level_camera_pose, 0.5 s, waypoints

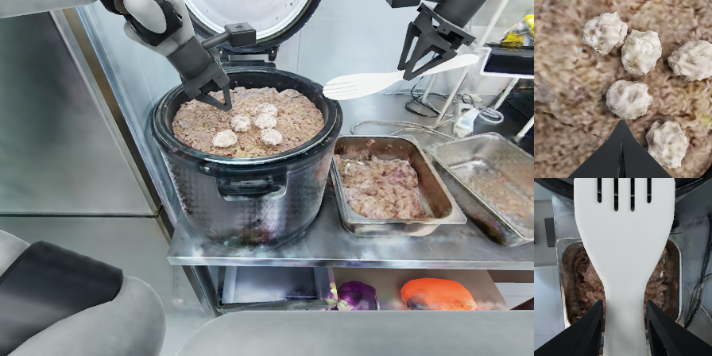R 261 208 487, -35 93 5, 6 -3 100, 34. L -77 260 447, 42 89 19, 37 3 -93, 0. Base. Camera 571, 0 71 70, 100 0 0
R565552372465593505506497600034 L481565362542589519537503407000 B500500500

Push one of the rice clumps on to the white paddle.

R555553375473596501500499600023 L488565371529595510528501404000 B500500501
